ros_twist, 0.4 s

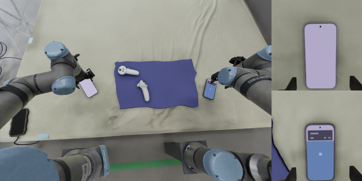R 403 -535 88, 0 0 -100, -45 -89 0, 87. L 444 300 79, 0 1 -100, 53 -85 -1, 87. Camera 137 28 756, 35 -5 -94, -5 -100 4

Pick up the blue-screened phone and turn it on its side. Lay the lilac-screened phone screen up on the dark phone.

right_twist: {linear: {x: 0.024, y: -0.009, z: -0.064}, angular: {x: 0.00, y: 0.00, z: 0.00}}
right_gripper: {position: 0.087}
left_twist: {linear: {x: 0.022, y: 0.016, z: -0.058}, angular: {x: 0.00, y: 0.00, z: 0.00}}
left_gripper: {position: 0.087}
